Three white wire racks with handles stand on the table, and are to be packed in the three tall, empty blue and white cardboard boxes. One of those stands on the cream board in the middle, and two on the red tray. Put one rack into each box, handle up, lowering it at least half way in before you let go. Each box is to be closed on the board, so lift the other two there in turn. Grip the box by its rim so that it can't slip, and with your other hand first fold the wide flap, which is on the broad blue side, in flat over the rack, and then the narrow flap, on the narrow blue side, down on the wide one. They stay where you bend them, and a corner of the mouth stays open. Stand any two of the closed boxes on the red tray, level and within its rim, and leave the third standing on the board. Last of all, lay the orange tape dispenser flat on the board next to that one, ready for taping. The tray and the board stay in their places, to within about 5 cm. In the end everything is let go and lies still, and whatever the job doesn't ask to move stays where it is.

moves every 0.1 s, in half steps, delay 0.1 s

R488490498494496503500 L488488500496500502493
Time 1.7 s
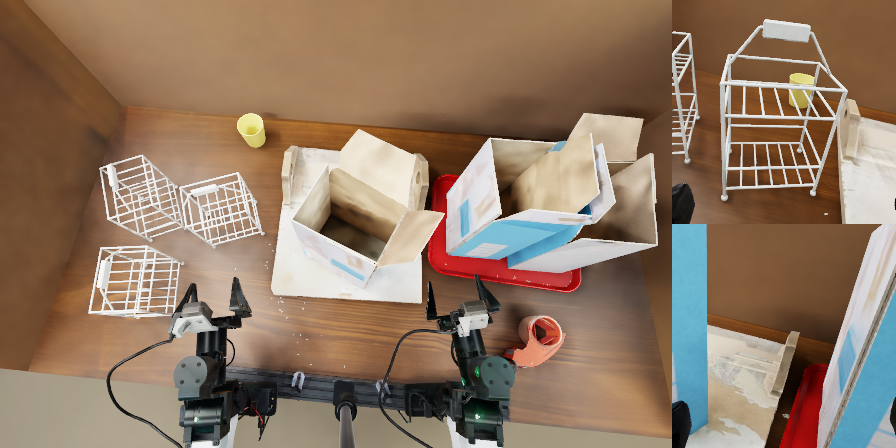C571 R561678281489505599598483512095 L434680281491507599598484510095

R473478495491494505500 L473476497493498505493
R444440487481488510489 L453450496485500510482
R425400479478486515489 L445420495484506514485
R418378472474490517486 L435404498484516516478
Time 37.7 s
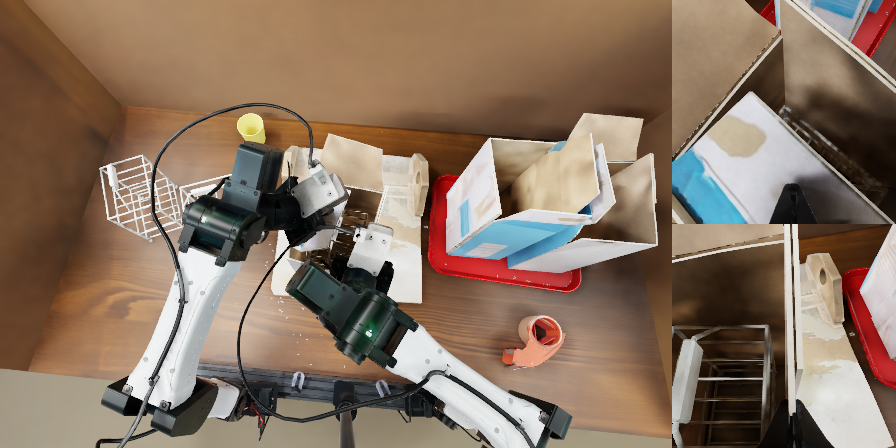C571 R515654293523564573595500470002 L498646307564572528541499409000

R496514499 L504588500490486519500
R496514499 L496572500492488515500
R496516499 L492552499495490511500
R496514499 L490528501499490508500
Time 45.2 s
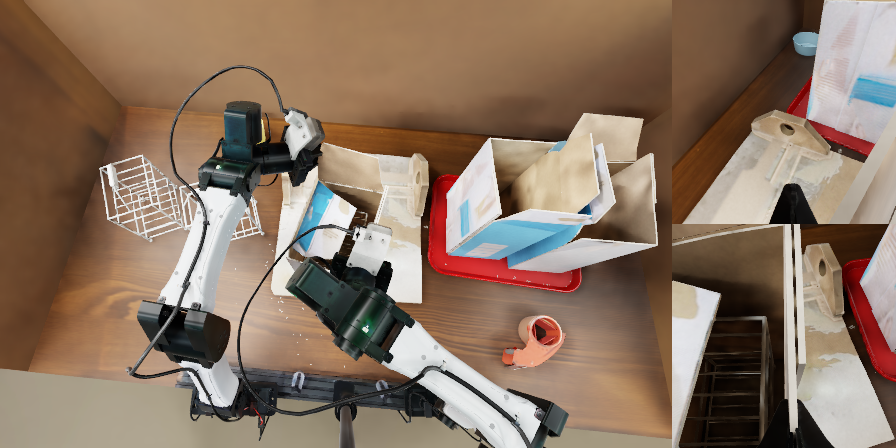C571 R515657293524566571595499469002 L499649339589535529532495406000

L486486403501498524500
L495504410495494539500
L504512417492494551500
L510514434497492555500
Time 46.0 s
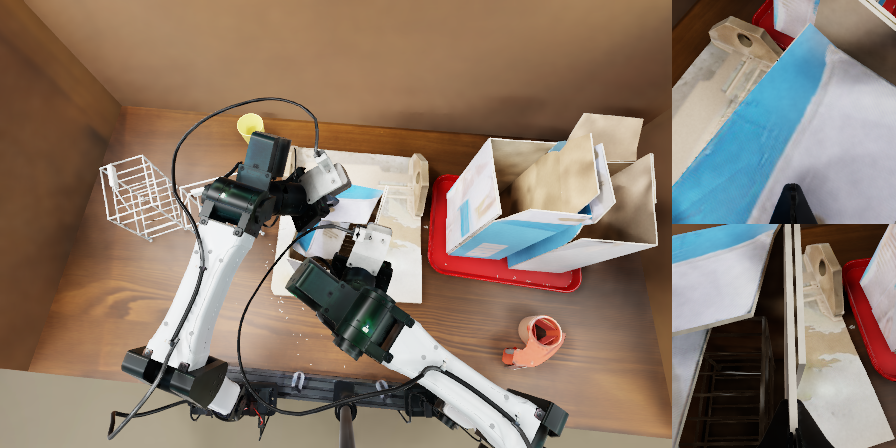C571 R515657293524566571595499469002 L501655315564573524539496408000

L492524471497488525500
L491518477496492517500
L491518479495494511500
L483504476497494504500
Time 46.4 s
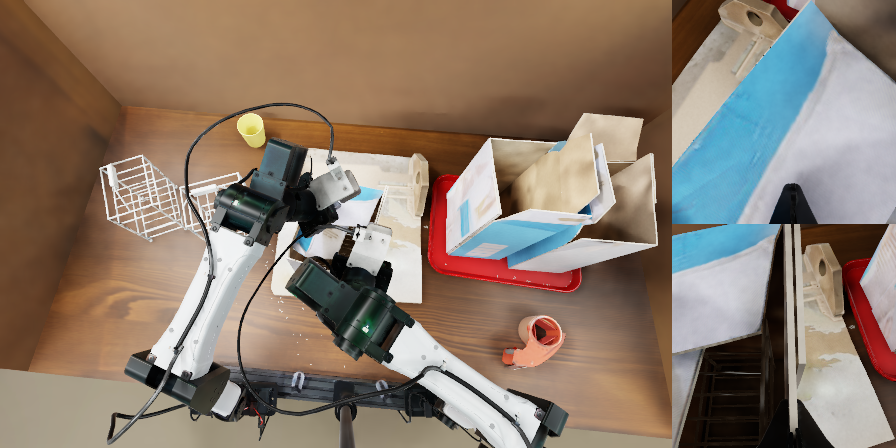C571 R515657293524566571595499469002 L501656314558577527542501409000

L474492473496494502500
L456466467498492498500
L441438467503490492500
R505460507513504504499 L432410470510488485500
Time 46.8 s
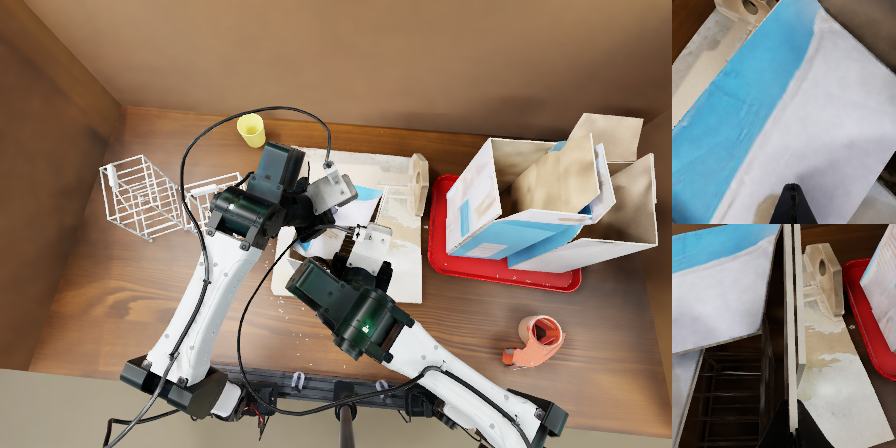C571 R515657293524566571595499469002 L498655311556579526544498410000

R512420515523510509499 L432390470516488480500
R510408517521508507499 L431384478519484477514
R507404521519508508499 L426388487523478477508
R501416524520510512499 L409412501523466477513
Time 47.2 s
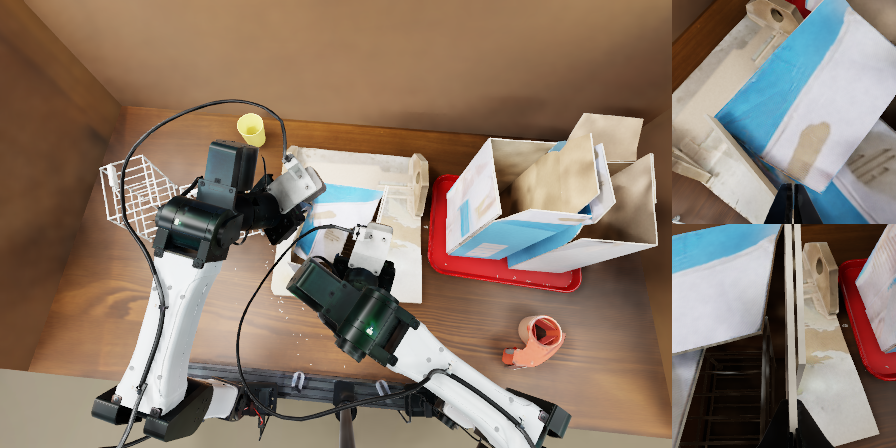C571 R515653292523569569596493474003 L483641309558572538554501416010

R501428524522512513499 L397428511526458479507
R507436525526516513499 L402462508518460482512
R511440525528516513499 L416492504508466487507
R513440527530518512499 L444508501503476490506
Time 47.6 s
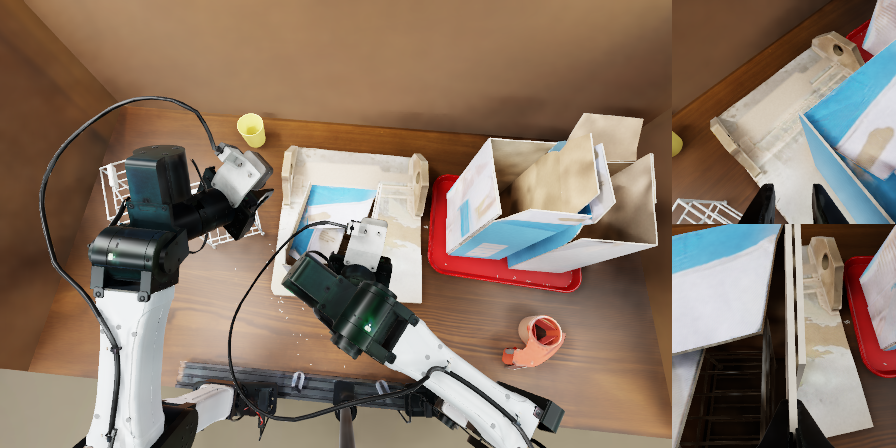C571 R514652291522571567597492477003 L467631314552560560572507431023

R513438527530518512499 L461508497501484492500
R515436526530518514499 L479502491501490494500
R515442524530518512499 L488494485501494496500
R517456520525518507499 L494492485
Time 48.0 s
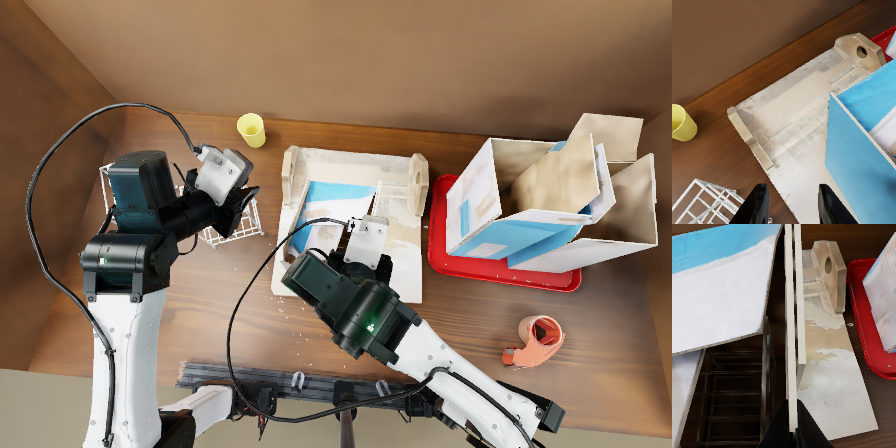C571 R513649293520570568597496475002 L462633316549560563576505435025

R518464514520514501499 L494492485
R515474510514510500499 L494494485
R513484506510506497499 L494494485
R508490503506504497499 L497494488
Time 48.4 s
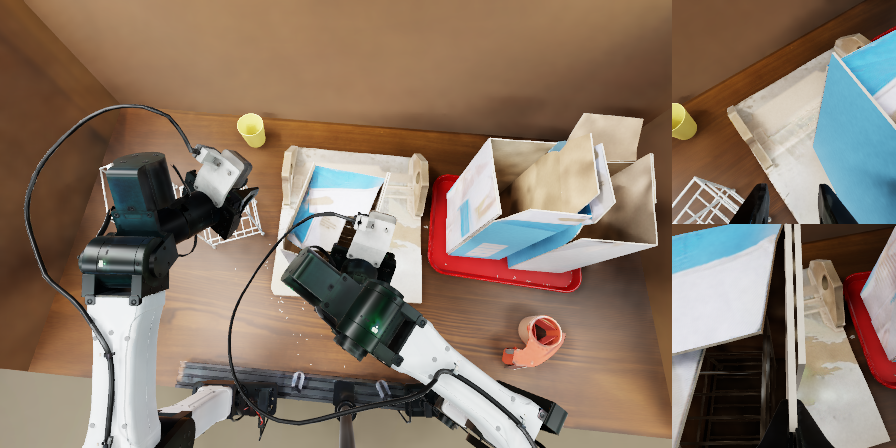C571 R515645294522565572595501469002 L462633315549559564577505436025

R504494501 L497496494
R502496500
hold
hold
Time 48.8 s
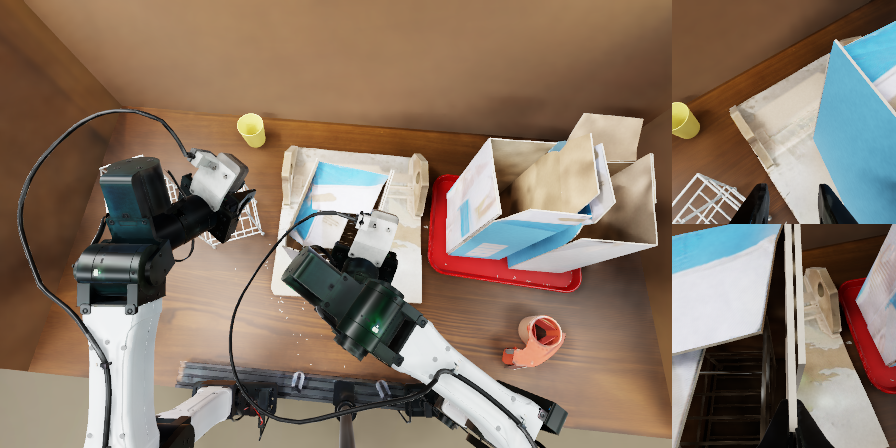C571 R515644295524564573595501468002 L461632314549559565577505437025

hold
hold
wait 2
R503500506498498500499 L487504506502496500500
R504502514 L471508510504490500500
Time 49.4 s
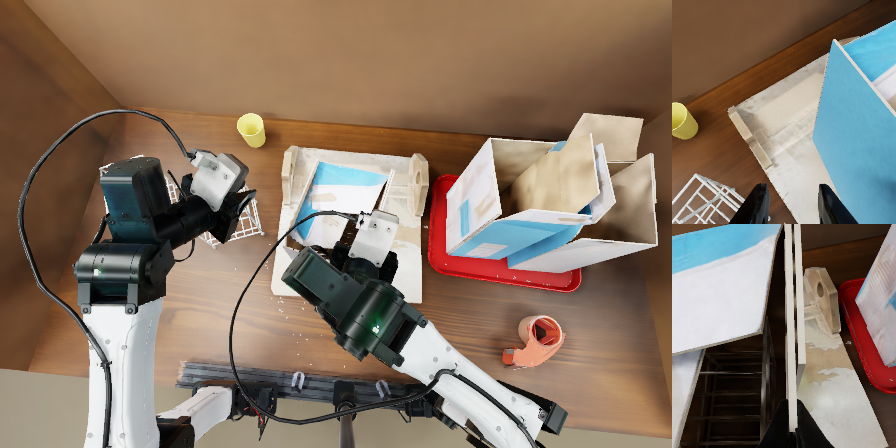C571 R515644295524564573595501468002 L461632314549558565577505437025

R510502533492494499499 L434520516506476497510
R514504549490490501499 L402526520510464497510
R519506572488486501499 L374536522511454495514
R521510588486480500499 L360544522511448495509
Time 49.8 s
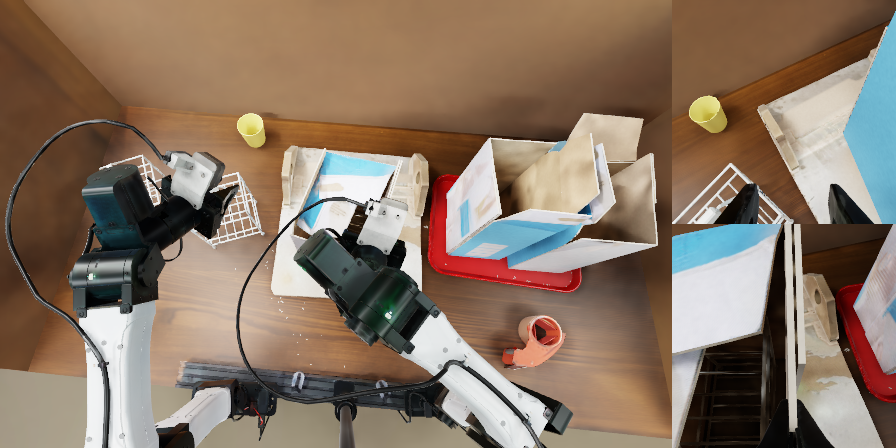C571 R520642303524564573594503467002 L446636319538551577587508452039

R523514602486472500499 L351550521511444495513
R520518610488466501499 L349554519511442493509
R518522611488460501499 L346556513511442493507
R514522609488456503499 L344556509511442491500
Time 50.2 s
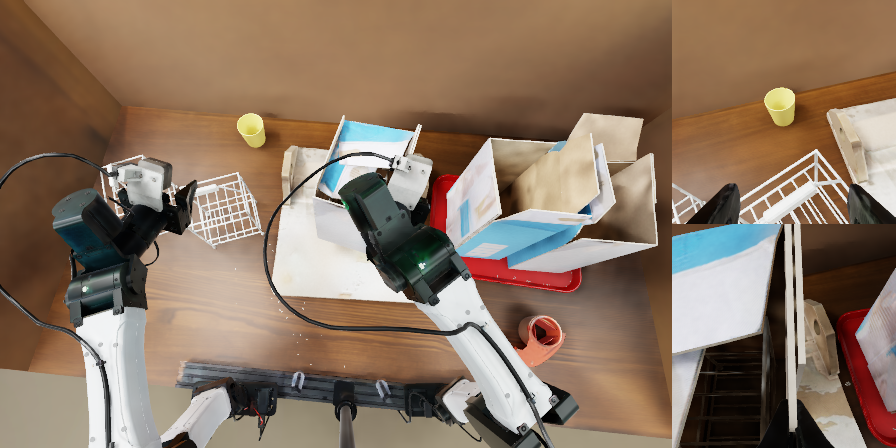C571 R530641319522564573595503469002 L424642323518541589597510476052

R507522602491452505499 L343558505513440490500
R500522597493450509499 L343562505513440490500
R496520581493452511499 L353576504508444487500
R493518571495454511499 L360586505506448483500
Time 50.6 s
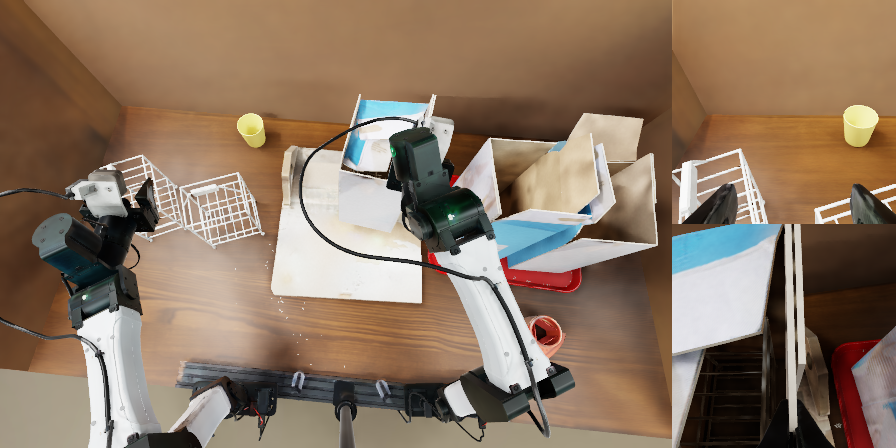C571 R542644337518566573597499477002 L396648324489525596599508510054

R489516560497460508499 L384580504502456486500
R486514552499464508499 L404572504500462486500
R481512539499468508499 L432556502499472490500
R475510529499472510499 L448546500499478492500
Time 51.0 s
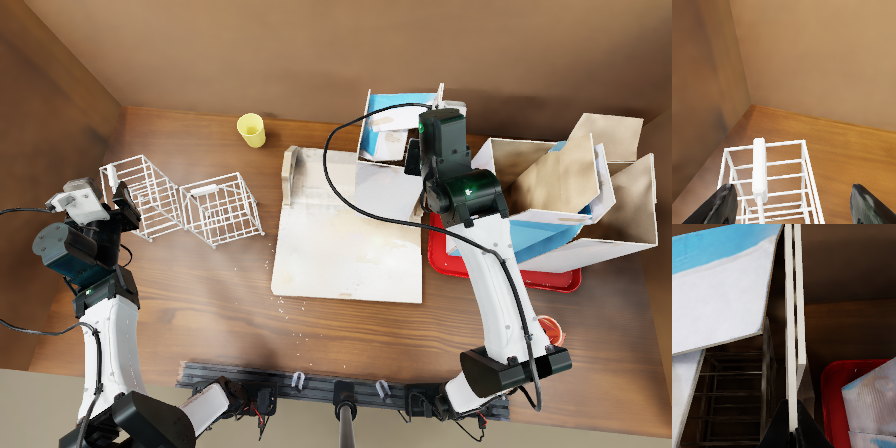C571 R548647344516567573598495482002 L382656325474522594597503526054

R467504522500474512499 L466536500497484494500
R466502518500476512499 L478530501495488495500
R466502516501478512499 L484526502494490497500
R465502512500478512499 L484524502494492497500
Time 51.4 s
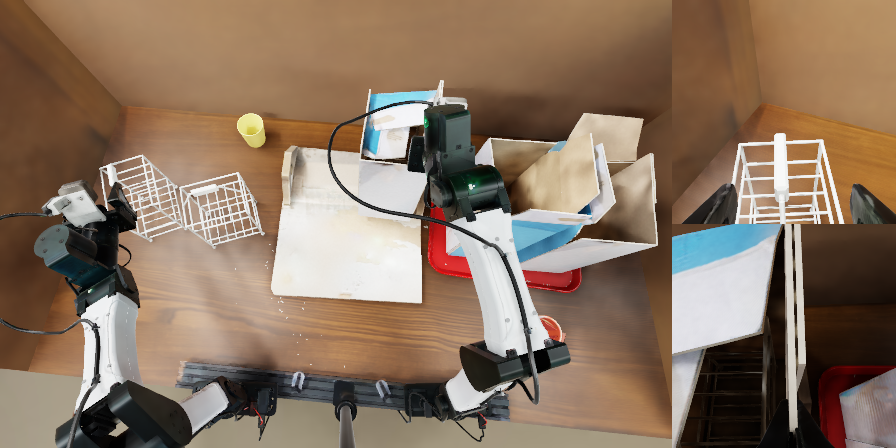C571 R549647346515567573599494484002 L379658325470521593595500530054

R465502510500480512499 L484524502494492497500
R465502512500480514499 L486524502494492497500
R465504508500480514499 L488520501496494499500
R465502506500482514499 L492512501
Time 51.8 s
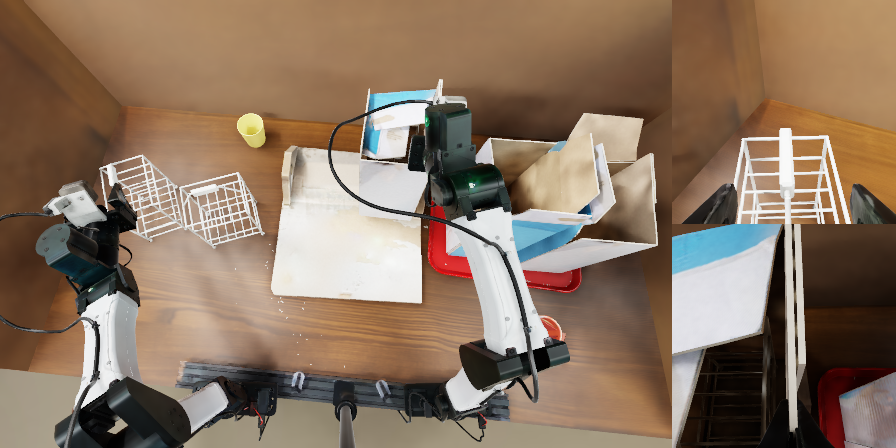C571 R549647347514567573599494486002 L378660325469523592595500532054

R464502502500484514499 L496506500
R470504500498486512499
R474504499499490510499
R482504500499492506499
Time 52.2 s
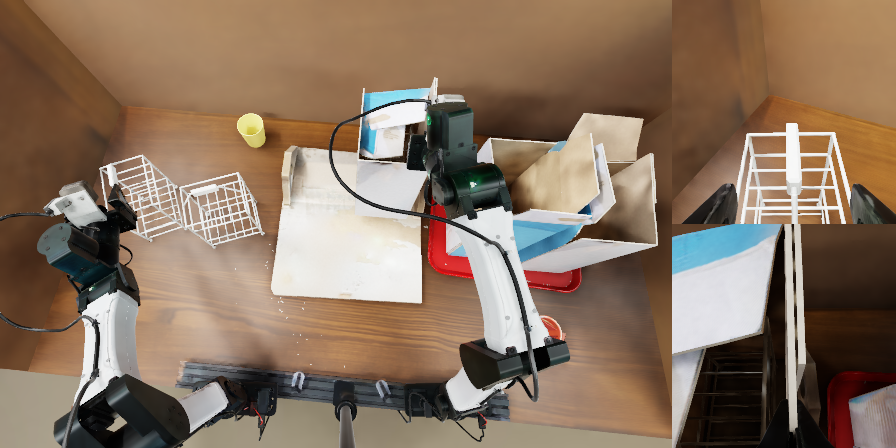C571 R546648347508567574600498491002 L377661325467524592594500534054

R488502500
R494504499
hold
hold
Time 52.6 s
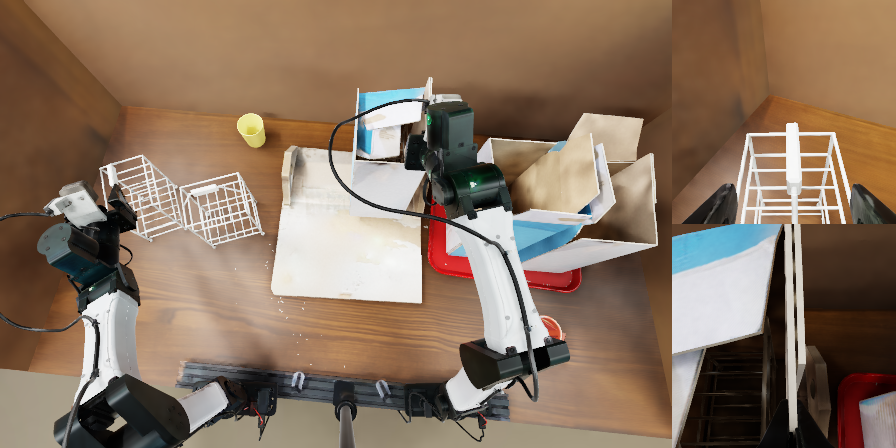C571 R545647347505567574600500493002 L377661325467524592594500534054

hold
R504510503
R507518509
R510530513500502498499
R514544516
R517560510494504497499
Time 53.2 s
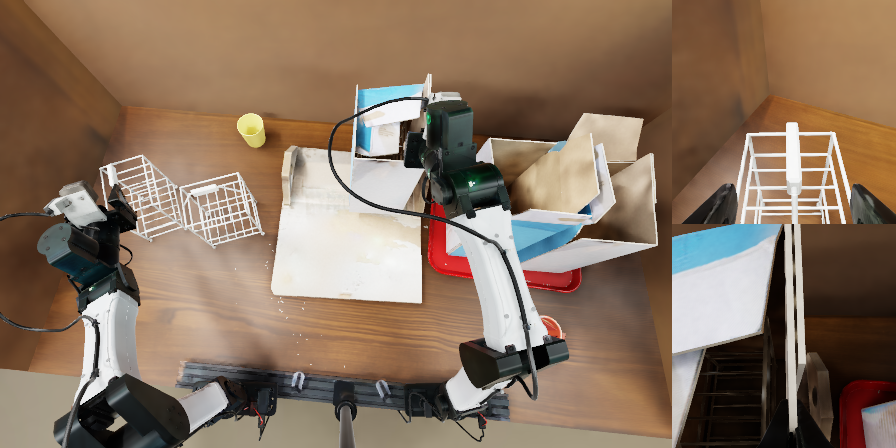C571 R545647350505565576600500493002 L377661325467524592594500534054

R518570500490504497499
R514562496492502497499
R511548493494502497499
R511550489489500495499
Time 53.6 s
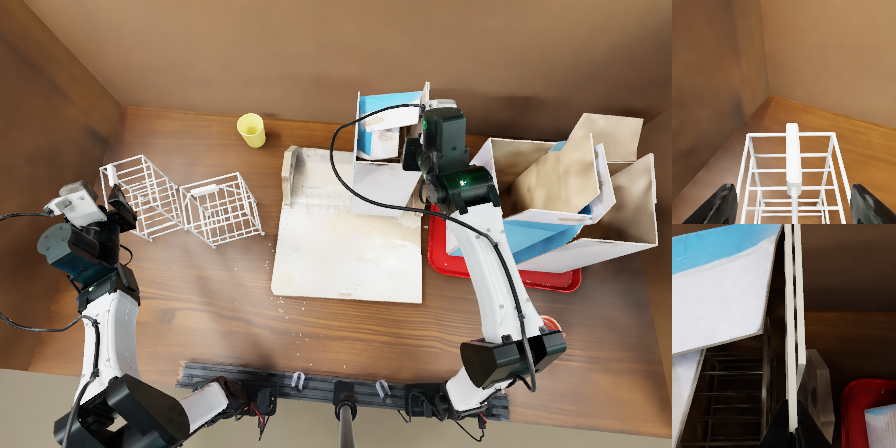C571 R546656351506566574600499492002 L377661325467523592594500534054

R512566482483500492499
R513576478476498489499
R513588474474498487499
R513586474474498487540
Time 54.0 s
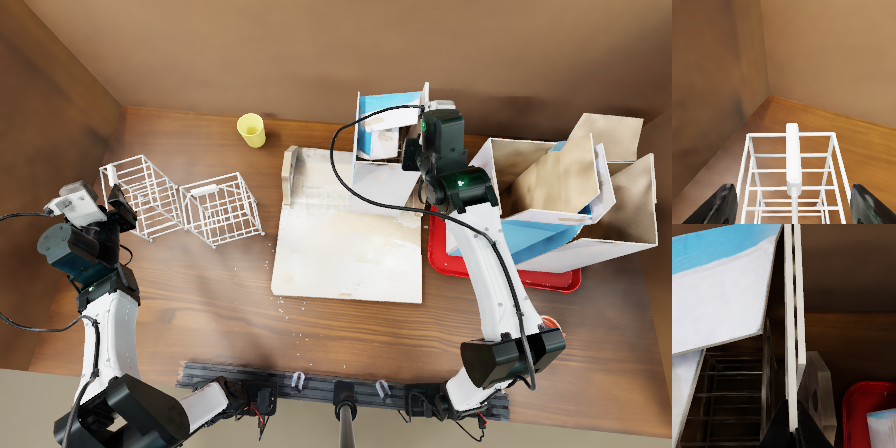C571 R546657352506566575600500492003 L377661325467523592594500534054

R513586474474498487540
R513586474472498487528
R513584474472498487506
R513584474472498489500
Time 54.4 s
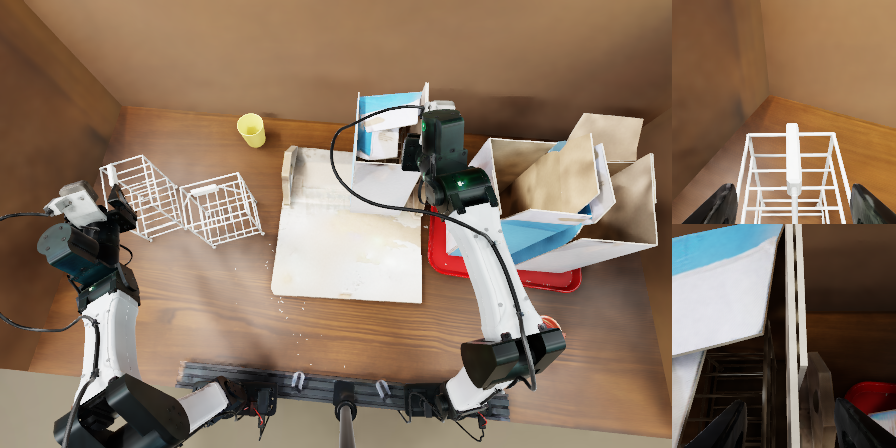C571 R546657352506566575600500493045 L377661325467523592594500534054

R513584474472498487500
R511582476474498489500
R511580478474498489500
R511566474474498489500
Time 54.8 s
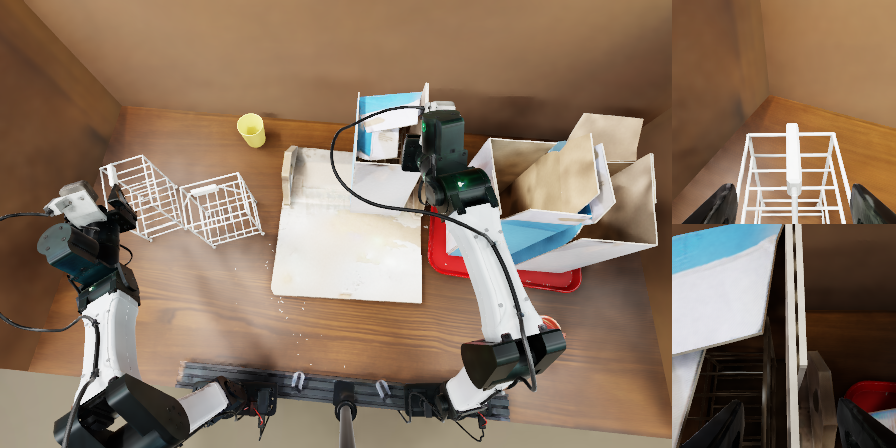C571 R546657352506566575600500493046 L377661325467523592594500534054

R511550474474498489500
R511512472476498489500
R509476475483498490500
R514446484495496495500
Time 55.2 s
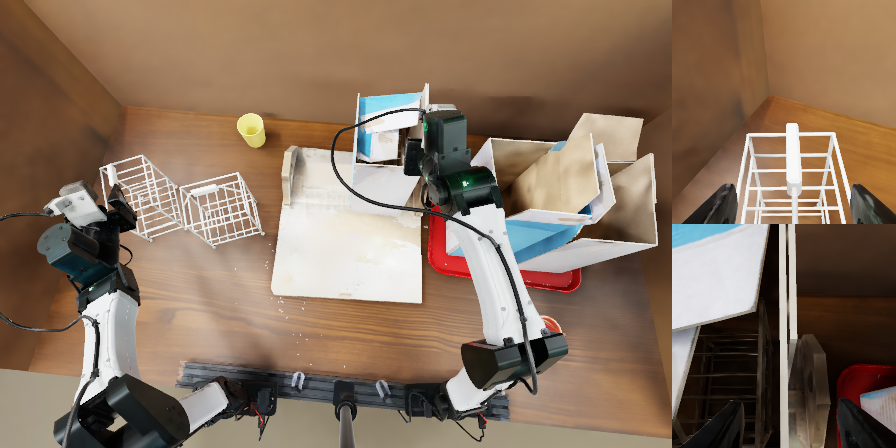C571 R547655347506571570600498493046 L377661325467523592594500534054

R521436489504496500500
R552440483504496501500
R580442476504496501500
R610440464504498500500
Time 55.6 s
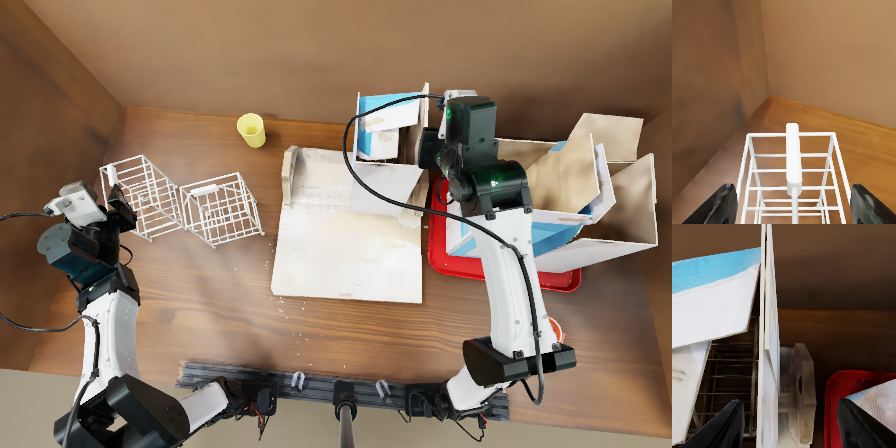C571 R552643345505569573600500493046 L377661325467523592594500534054

R623428452508496499500
R630430447510496499500
R630440447510494497500
R628454446508494497500
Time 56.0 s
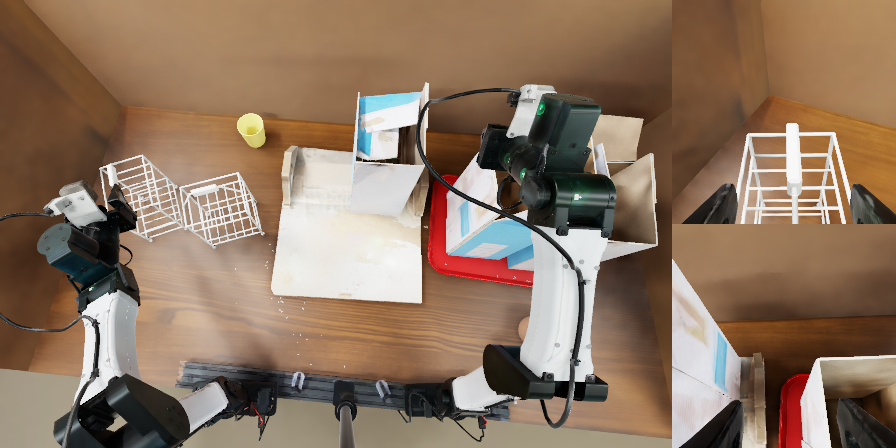C571 R580629338510563577599501487046 L377661325467523592594500534054

R627464448505492495500
R626470446505492495500
R624472446509492495500
R624486446508490497500
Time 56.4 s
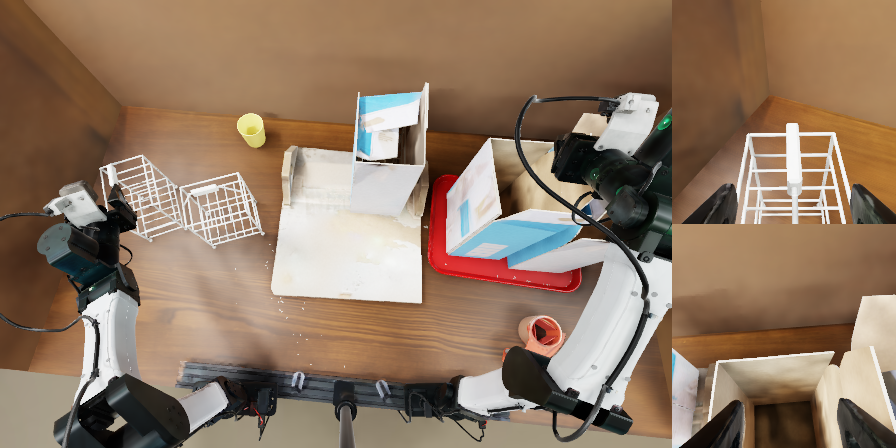C571 R603623329514559579598500483046 L377661325467523592594500534054

R624496444506490497500
R620512447504488498500
R619546455498486500500
R612590460489484505500
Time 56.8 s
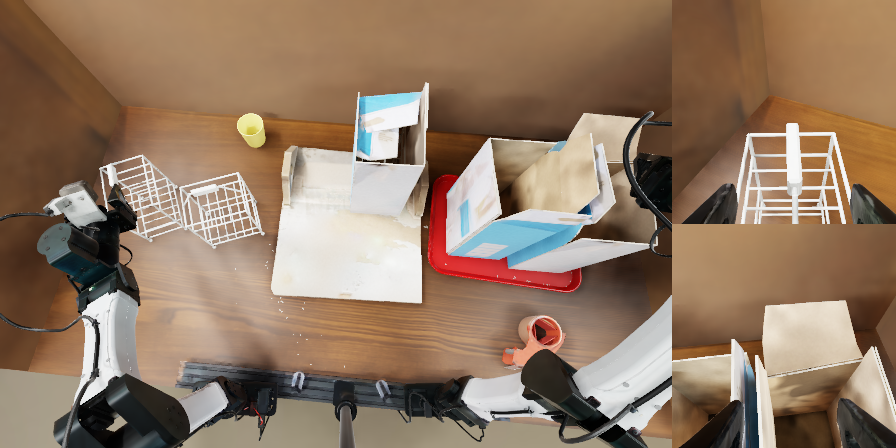C571 R627617317519552583598498479046 L377661325467523592594500534054

R608612458485482508500
R590628461483480510500
R578638464481478510500
R559628474483480510500
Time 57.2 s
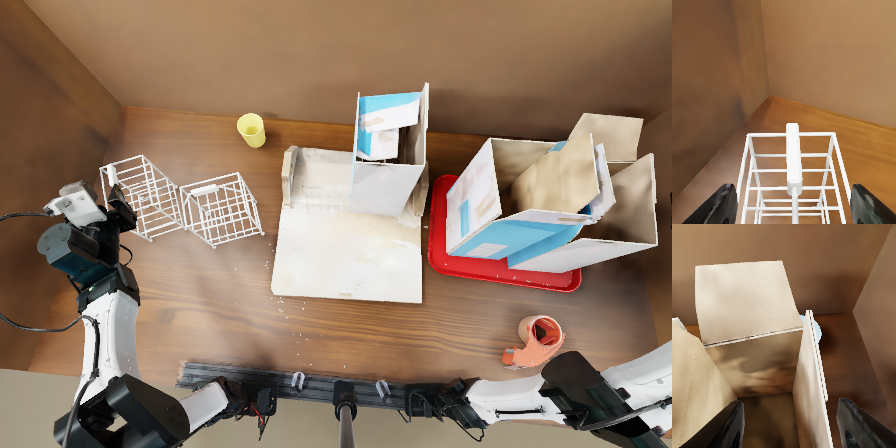C571 R648630306516557581598497482046 L377661325467523592594500534054

R546612480485482510500
R529590486489484509500
R517576492491486511500
R508564497491490511500
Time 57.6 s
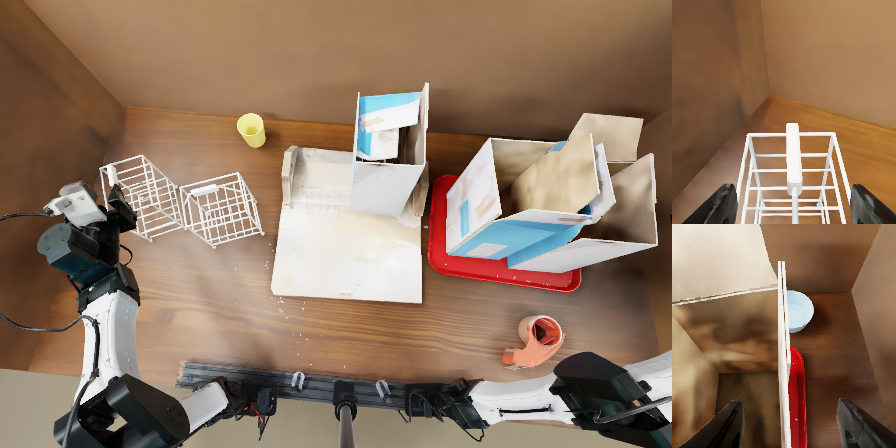C571 R654638302513560579599496486046 L377661325467523592594500534054

R502558502494492513500
R500554502494494513500
R500552502494494515500
R502546502494496513500
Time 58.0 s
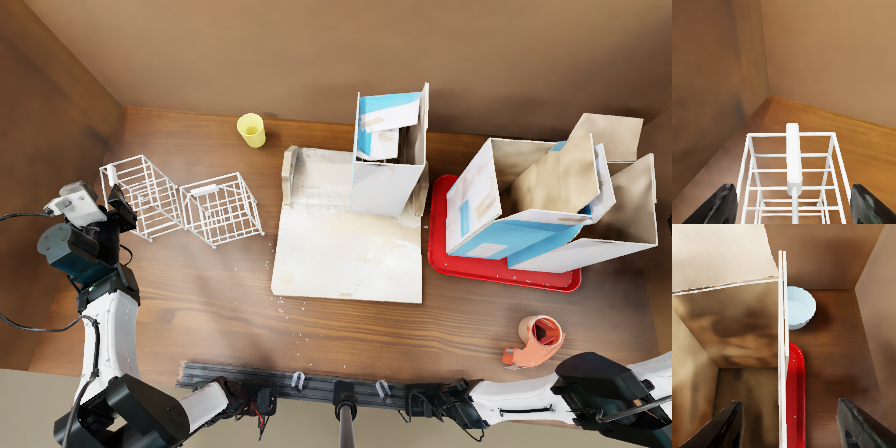C571 R655640302511560579599496489046 L377661325467523592594500534054

R502546502494496513500
R502540504495498511500
R500528502497498506500
R500512500
